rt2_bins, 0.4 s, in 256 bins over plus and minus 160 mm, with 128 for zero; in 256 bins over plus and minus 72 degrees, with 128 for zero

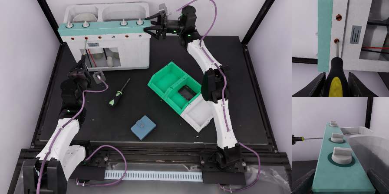R 540 51 311, 4 100 3, 100 -4 -1, 57. L 336 315 272, 100 7 -2, -2 -8 -100, 26. Camera -176 22 955, 47 3 -88, 4 -100 -1

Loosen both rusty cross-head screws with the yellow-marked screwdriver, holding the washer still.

0 128 128 128 128 128 128 104 130 128 131 128 128 128 210
